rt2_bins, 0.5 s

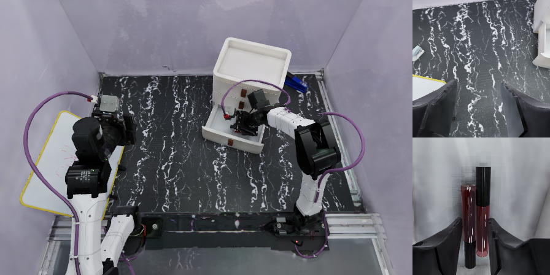R 401 -126 35, 27 47 -84, 96 -21 19, 30. L 251 286 323, 94 -14 -31, -14 -99 0, 54. Camera -178 32 975, 50 0 -87, -1 -100 -1

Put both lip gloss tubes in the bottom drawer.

0 128 128 128 128 127 128 138 128 128 128 128 128 128 103
